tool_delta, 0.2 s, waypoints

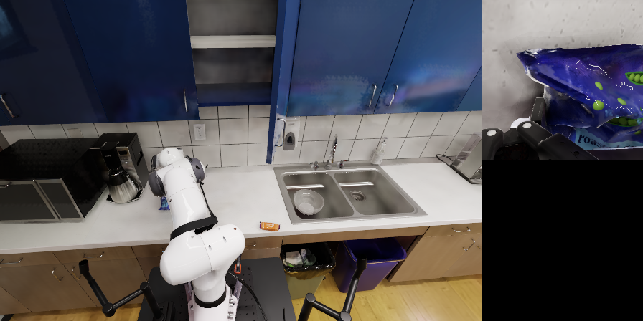R -427 1011 1009, -14 94 -32, 17 -29 -94, 87. Camera 1219, 0 57 82, 100 0 0

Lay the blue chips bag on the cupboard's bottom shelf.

R499492509502498500459
